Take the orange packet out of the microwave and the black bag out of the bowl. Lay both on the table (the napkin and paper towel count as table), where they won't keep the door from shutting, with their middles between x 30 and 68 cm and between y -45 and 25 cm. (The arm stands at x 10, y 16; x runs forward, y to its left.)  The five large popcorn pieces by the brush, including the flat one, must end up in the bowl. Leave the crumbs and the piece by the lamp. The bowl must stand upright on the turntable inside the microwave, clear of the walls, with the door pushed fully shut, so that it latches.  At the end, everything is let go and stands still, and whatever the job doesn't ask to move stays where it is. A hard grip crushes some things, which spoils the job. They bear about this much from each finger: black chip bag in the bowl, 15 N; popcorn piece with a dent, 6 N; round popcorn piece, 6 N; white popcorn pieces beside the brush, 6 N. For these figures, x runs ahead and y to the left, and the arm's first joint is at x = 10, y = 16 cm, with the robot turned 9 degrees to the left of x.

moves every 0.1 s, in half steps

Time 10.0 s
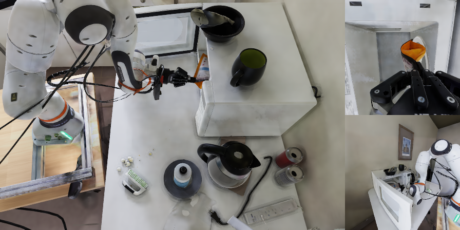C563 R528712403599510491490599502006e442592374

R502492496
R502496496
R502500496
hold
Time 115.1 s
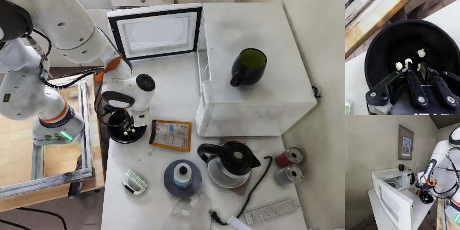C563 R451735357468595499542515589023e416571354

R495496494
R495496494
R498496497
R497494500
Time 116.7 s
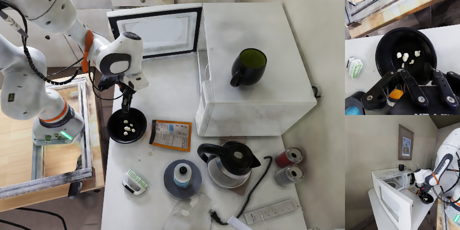C563 R450719366483592463502537593040e395565359

R474488531469456497500
R474490531469456497500
R472492532467456493500
R473496534465458492500
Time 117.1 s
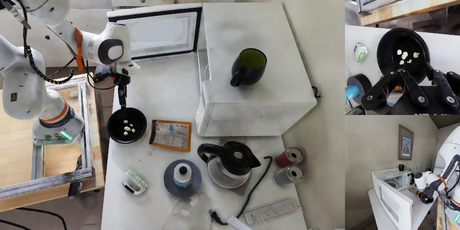C563 R446718371498585448484551585040e393565363

R470502537464460488500
R468510541466464486500
R475512530475476492500
R475516530475480492500
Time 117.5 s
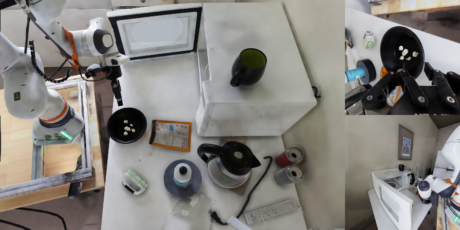C563 R442718375515577438475564573040e394566367

R480516526478484492500
R483516529477486490500
R484516531479488493500
R485516532482490494500
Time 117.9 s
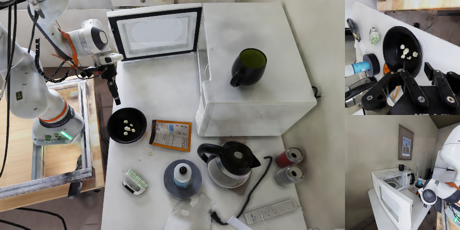C563 R440719376526570433475572565040e399567371

R487516531483492495500
R487516531483492495500
R485516530483492495500
R487514528486492496500
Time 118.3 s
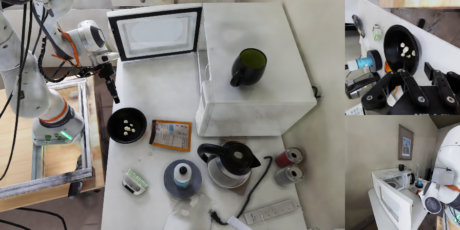C563 R439720378532564431476576560040e404570375

R489512524489496499500
R491510520491498502500
R494506518493500503500
R497504515494500502500
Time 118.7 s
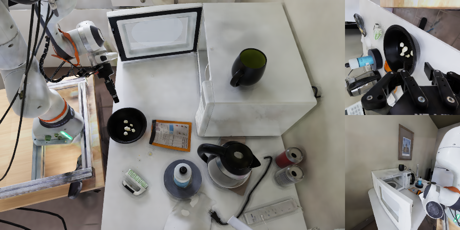C563 R438721379534563430476578558040e407571377

R497504515495500504500
R496504514495498504500
R494504512495500504500
R495504509
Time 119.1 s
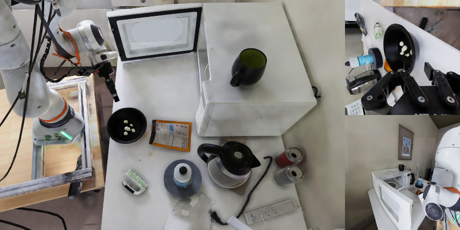C563 R438721381534562429475579557040e408572378

R497504505
R496502501
hold
R498498497
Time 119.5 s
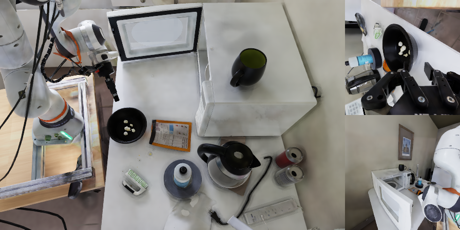C563 R437722382533561428474579556040e410573379

R499496496
R500496497
R500496497
R500496497
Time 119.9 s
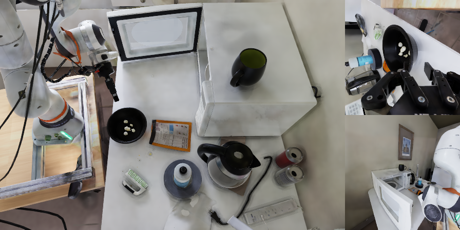C563 R437722381533561428475579556040e410573379

R502496499
R502496499
R503496498
R503496498
R503496498
R502496499
R500498497
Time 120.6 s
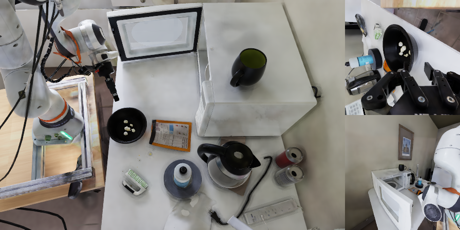C563 R437722382533561428475579556040e410572379

hold
R498500497
hold
hold
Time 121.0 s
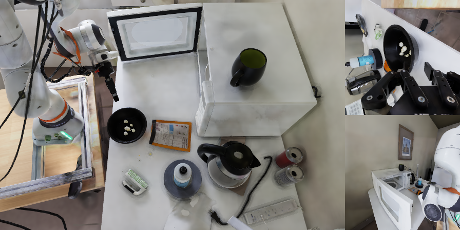C563 R437721381533561428475579556040e409572379

hold
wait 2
R507516484
R515528468
R522540457
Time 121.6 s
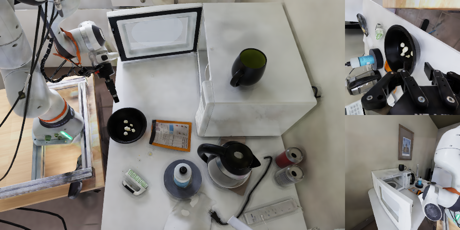C563 R438722379533560428475580555040e410572378

R522550454
R517554461
R512556467
R507554474
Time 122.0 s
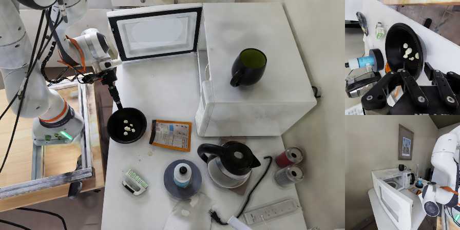C563 R442725373534560427474580554040e413574378

R508550478
R503544488
R501536494
R497530500506502501460
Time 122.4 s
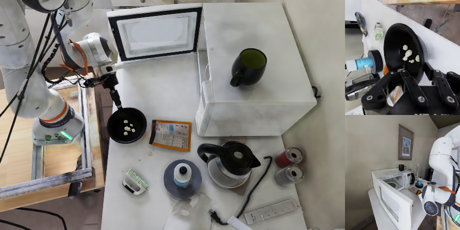C563 R442728370533560427474580554040e417575378

R500526503506500501460
R500526503504500499463
R500526503504500499472
R498522501504502499481
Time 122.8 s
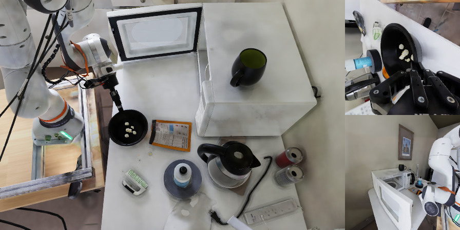C563 R443729370534560428474580555009e418576379

R498518501503502500490
R498518501504502502491
R497518502502502503491
R497518502
R497518502
R497518502
R497518502
R497498505
R496478508
R496458511
R496438514
